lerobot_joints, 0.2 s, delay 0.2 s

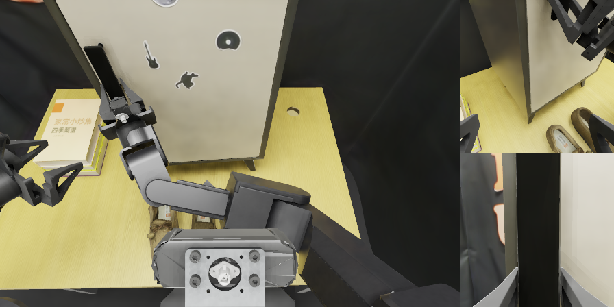R joints -43 -13 75 -84 -18 -53 6, 457 227 492, 84 43 34, 46 -89 -1, 34. L joints 63 -98 -91 125 76 -2 3, 338 334 424, 79 -48 -37, -52 -85 0, 98. Camera 61 -1 886, 52 -1 -85, -1 -100 1
{"right_j1.pos": -42.9, "right_j2.pos": -13.1, "right_j3.pos": 74.5, "right_j4.pos": -84.4, "right_j5.pos": -18.2, "right_j6.pos": -53.1, "right_j7.pos": 6.1, "right_grip.pos": 34, "left_j1.pos": 62.8, "left_j2.pos": -98.2, "left_j3.pos": -91.0, "left_j4.pos": 124.8, "left_j5.pos": 75.7, "left_j6.pos": -1.7, "left_j7.pos": 3.3, "left_grip.pos": 98}

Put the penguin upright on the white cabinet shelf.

{"right_j1.pos": -42.9, "right_j2.pos": -13.0, "right_j3.pos": 74.7, "right_j4.pos": -84.3, "right_j5.pos": -18.0, "right_j6.pos": -53.1, "right_j7.pos": 5.8, "right_grip.pos": 68, "left_j1.pos": 62.8, "left_j2.pos": -98.2, "left_j3.pos": -91.0, "left_j4.pos": 124.8, "left_j5.pos": 75.7, "left_j6.pos": -1.7, "left_j7.pos": 3.3, "left_grip.pos": 100}
